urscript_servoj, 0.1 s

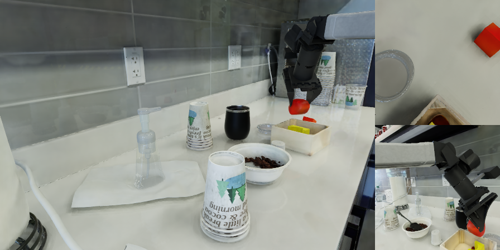R joints -21 123 125 -60 15 19, 457 -211 127, 39 -43 -81, -71 -70 3, 46. Camera 72 540 315, 76 -57 -31, -61 -79 -3
servoj([-0.3728, 2.1482, 2.1861, -1.0419, 0.2626, 0.3363])
rq_move(95)

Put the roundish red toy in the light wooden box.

servoj([-0.3041, 1.9939, 1.9287, -0.9665, 0.3552, 0.5249])
rq_move(141)
